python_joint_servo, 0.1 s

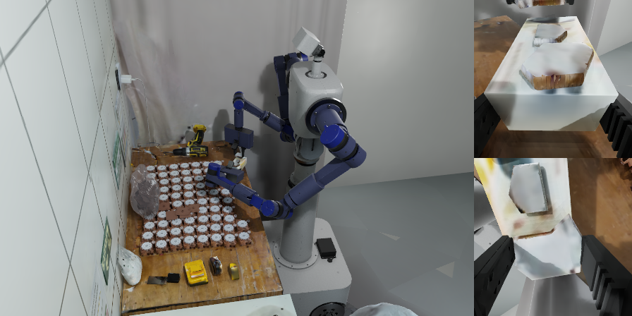R joints -97 120 73 -128 -38 123 -60, 305 -166 88, -1 1 -100, 78 -62 -1, 39. L joints 46 94 -27 -57 -107 67 87, 335 -96 43, -46 -82 -35, -87 50 -1, 51. Camera 515 1619 1291, -9 -82 -56, -99 11 0
right.servo_j([-1.694, 2.098, 1.283, -2.233, -0.656, 2.155, -1.042])
right.gripper.move(0.039)
left.servo_j([0.805, 1.646, -0.473, -1.001, -1.859, 1.164, 1.514])
left.gripper.move(0.051)

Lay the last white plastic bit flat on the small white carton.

right.servo_j([-1.704, 2.092, 1.287, -2.228, -0.646, 2.140, -1.044])
right.gripper.move(0.000)
left.gripper.move(0.012)
